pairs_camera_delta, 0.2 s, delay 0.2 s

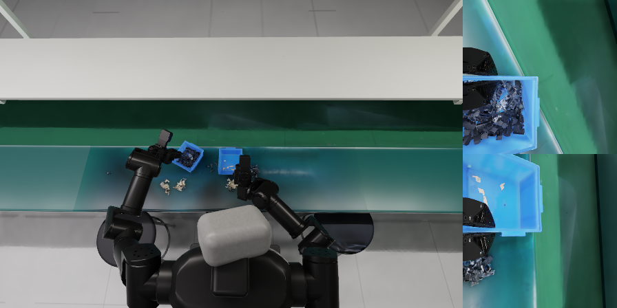R 51 57 1300, -1 -36 93, 100 3 2, 5. L -276 -8 1339, 30 -11 95, 87 43 -23, 5. Camera 1297, -2 -41 -91

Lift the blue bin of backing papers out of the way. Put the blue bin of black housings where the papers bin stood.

R: position x=+1 y=+59 z=-26 rotation rx=-0.2 ry=-0.2 rz=-0.1 grip=-5 | L: position x=+65 y=-16 z=+3 rotation rx=-0.2 ry=-2.2 rz=-7.3 grip=-5
